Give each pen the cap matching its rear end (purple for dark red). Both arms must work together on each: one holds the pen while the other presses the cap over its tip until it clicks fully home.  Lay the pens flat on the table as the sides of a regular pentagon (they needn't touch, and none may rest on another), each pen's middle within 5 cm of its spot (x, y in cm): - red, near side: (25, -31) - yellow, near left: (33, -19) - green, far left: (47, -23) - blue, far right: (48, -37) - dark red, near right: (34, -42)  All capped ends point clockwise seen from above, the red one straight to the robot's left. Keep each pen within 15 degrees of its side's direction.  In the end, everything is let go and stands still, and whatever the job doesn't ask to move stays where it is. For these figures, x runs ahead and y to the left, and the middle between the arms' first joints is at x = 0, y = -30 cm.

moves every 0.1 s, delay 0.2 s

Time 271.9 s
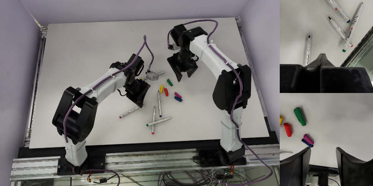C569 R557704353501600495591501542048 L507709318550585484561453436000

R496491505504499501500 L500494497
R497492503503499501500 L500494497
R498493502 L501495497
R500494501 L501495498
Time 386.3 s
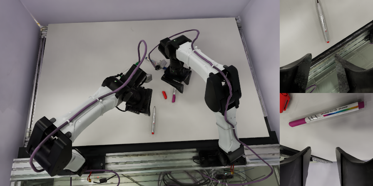C569 R557709342514597479568506573047 L516698305534594503591467474049

R492487526523556506500 L500531496498487530500
R489483527522546506500 L484523497499490520500
R487484526520536506500 L482517499500493513500
R487486523516523506500 L487513500501496508500
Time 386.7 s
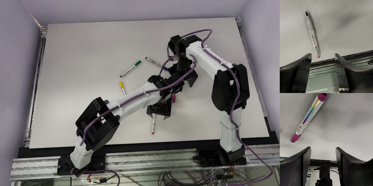C569 R560710343508599485595497531047 L525709304506600499599494485049

R487487520513514506500 L490512500501498506500
R489487518512509506500 L490512499500499506500
R490486517511506506500 L490511499500499505500
R491486517511505506500 L490511499500499505500
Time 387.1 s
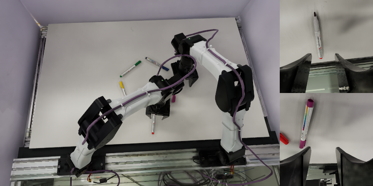C569 R559710344506599489599496516047 L524710305503600500599497488049

R491485517511504506500 L490511499500499505500
R492486516510503505500 L490511498500499505500
R494490511507502504500 L491510498499499505500
R496496506504501502500 L494507499500500503500
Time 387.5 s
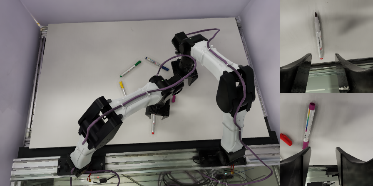C569 R558708347502600495599498512047 L523711305502600500599498488049

R498501502 L497504500
R500503501
R500502499
R501502498 L502497501
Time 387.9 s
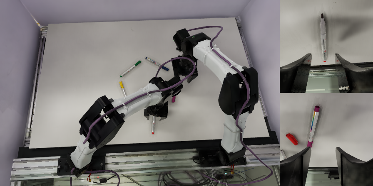C569 R557706348500600499599500511047 L521713304498600499599502488049

R501502498 L502497501
R501502498 L502497500
R501502498 L502497500
R501502498 L502497500
